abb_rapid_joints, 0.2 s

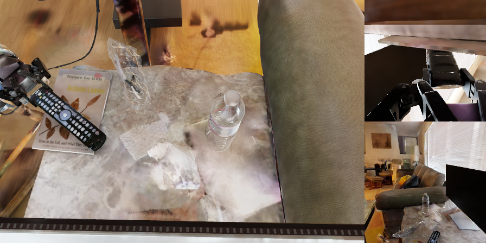R joints -65 88 10 -84 65 90 -163, 444 -175 44, 65 76 10, -76 64 10, 46. Camera 806 152 575, -46 2 -89, 4 100 0
MoveAbsJ [-65.2,88.2,9.9,-83.7,65.5,89.9,-163.2], vmax, fine, tool0;
g_MoveTo 46.3;

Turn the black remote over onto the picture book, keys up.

MoveAbsJ [-64.7,91.8,9.5,-78.6,64.1,88.8,-161.4], vmax, fine, tool0;
g_MoveTo 5.9;
